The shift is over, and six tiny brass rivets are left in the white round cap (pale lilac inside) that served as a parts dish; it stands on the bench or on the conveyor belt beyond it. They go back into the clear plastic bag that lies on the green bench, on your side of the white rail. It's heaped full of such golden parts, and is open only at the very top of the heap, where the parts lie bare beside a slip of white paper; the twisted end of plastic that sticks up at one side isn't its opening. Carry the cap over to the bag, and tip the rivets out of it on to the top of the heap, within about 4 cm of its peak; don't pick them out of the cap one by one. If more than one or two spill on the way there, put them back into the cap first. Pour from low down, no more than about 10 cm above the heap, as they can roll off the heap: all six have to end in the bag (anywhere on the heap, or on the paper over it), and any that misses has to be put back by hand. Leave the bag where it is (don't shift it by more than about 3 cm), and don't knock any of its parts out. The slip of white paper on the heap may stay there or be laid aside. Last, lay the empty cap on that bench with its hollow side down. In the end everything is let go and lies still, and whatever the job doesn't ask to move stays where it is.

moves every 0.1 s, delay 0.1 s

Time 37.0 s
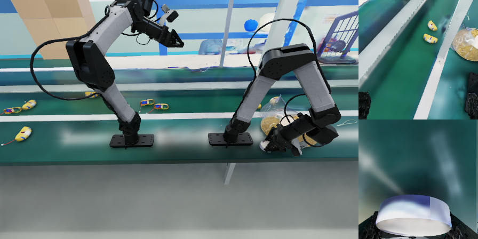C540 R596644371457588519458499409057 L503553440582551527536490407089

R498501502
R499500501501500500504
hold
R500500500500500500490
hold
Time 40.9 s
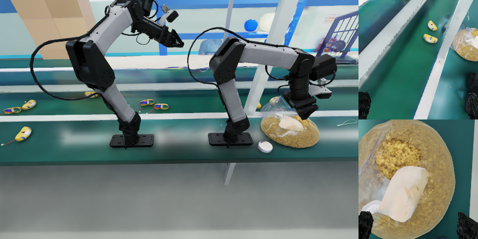C540 R628610386545589505504503400078 L503553440582551527536490407089

R518483498497502488500
R516484498497501489500
R515484498498501489500
R513485498498501490500
R510487499499501492500
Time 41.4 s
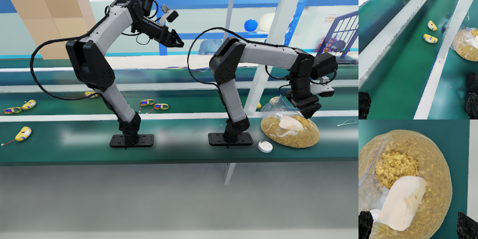C540 R631608385549587503504501400078 L503553440582551527536490407089

R506490499499501494500
R503494499500500497500
R501497500
hold
hold
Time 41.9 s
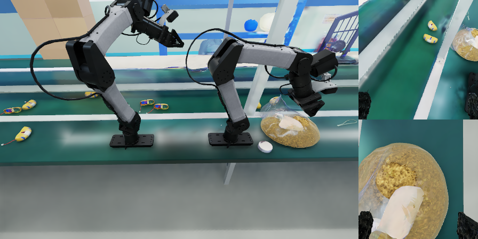C540 R633606385555584502503500400078 L503553440582551527536490407089

hold
hold
hold
hold
hold
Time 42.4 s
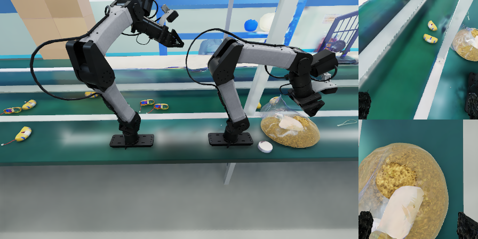C540 R633606385555584502503500400078 L503553440582551527536490407089

hold
hold
hold
hold
hold
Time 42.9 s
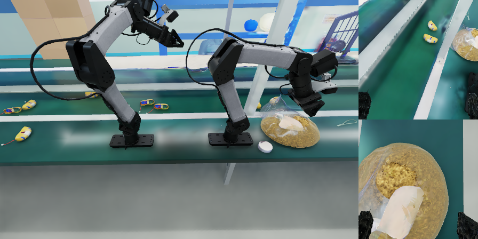C540 R633606385555584502503500400078 L503553440582551527536490407089

done
